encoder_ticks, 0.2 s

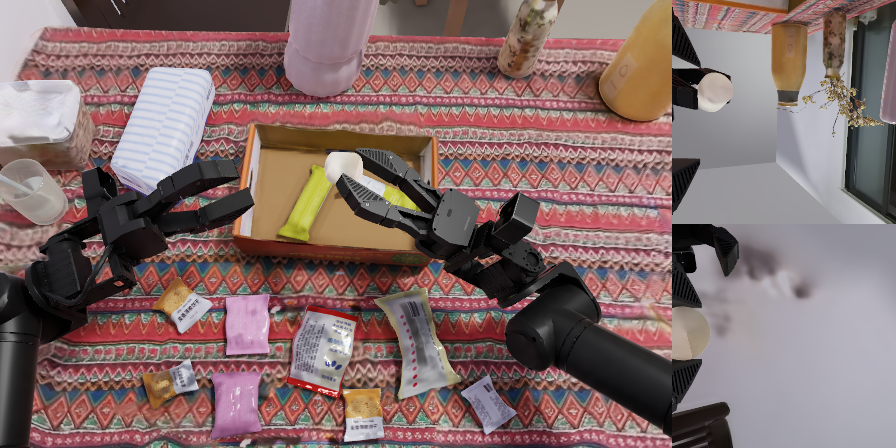R joints -44 -45 81 -82 -75 -42 32, 530 -27 224, 42 87 26, 91 -40 -13, 41. L joints -20 29 0 -76 131 72 6, 506 117 230, 37 -92 13, -2 13 99, 70. Camera 151 5 877, 42 -1 -91, 0 -100 1
1544,1532,2965,1109,1193,1568,2414,41,1826,2376,2045,1181,3539,2863,2120,70

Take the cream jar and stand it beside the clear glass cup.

1542,1561,2954,1157,1176,1551,2486,0,1804,2353,2022,1219,3537,2874,2099,70
